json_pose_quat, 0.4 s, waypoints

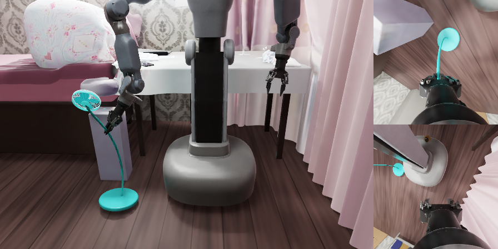R -239 -328 -57, -23 16 -96, 28 -94 -22, 71. L -333 536 -239, -25 54 -80, -65 -71 -27, 13. Camera -1553 -3 353, 91 8 -40, 8 -100 -3
{"right": {"position": [-0.239, -0.328, -0.057], "rotation": [0.095, -0.979, -0.152, 0.102], "gripper": 0.071}, "left": {"position": [-0.333, 0.536, -0.239], "rotation": [0.226, -0.898, 0.310, 0.216], "gripper": 0.013}}

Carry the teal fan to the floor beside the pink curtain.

{"right": {"position": [-0.238, -0.328, -0.058], "rotation": [0.097, -0.979, -0.152, 0.097], "gripper": 0.070}, "left": {"position": [-0.317, 0.533, -0.209], "rotation": [0.230, -0.889, 0.316, 0.238], "gripper": 0.000}}
